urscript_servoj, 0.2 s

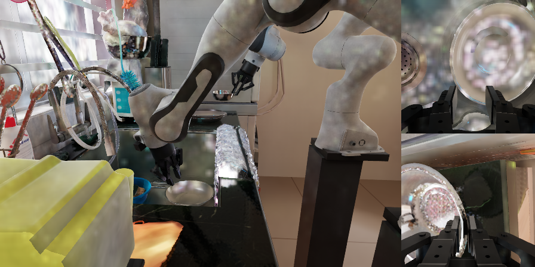R joints -142 18 91 -151 13 171 -15, 356 -611 111, 47 -6 -88, -88 11 -47, 8. L joints -27 58 2 -83 -29 132 -15, 584 -98 -110, -22 -26 -94, -54 -77 34, 30. Camera 432 704 296, 7 -95 -29, -100 -7 0
servoj([-2.4801, 0.3165, 1.5877, -2.6420, 0.2267, 2.9760, -0.2551]) # right
rq_move(231) # right
servoj([-0.4773, 1.0114, 0.0275, -1.4538, -0.5021, 2.3124, -0.2626]) # left
rq_move(165) # left

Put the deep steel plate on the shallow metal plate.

rq_move(255) # right
servoj([-0.4687, 1.1207, 0.0243, -1.3351, -0.4889, 2.3274, -0.2365]) # left
